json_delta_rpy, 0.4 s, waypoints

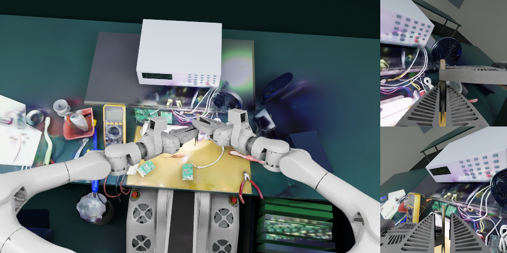R 575 -45 192, 52 69 -50, 50 -72 -48, 30. L 548 -33 167, 52 -72 -46, -52 -70 50, 10. Camera 58 -17 1316, 40 0 -92, 5 -100 2

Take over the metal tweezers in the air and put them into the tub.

{"right": {"position": {"x": 2.4, "y": 3.0, "z": -2.9}, "rotation": {"roll": 0.1, "pitch": 0.3, "yaw": -0.3}, "grip": 0.26}, "left": {"position": {"x": -0.2, "y": 0.0, "z": -0.2}, "rotation": {"roll": 0.1, "pitch": 0.0, "yaw": -0.1}, "grip": 0.00}}
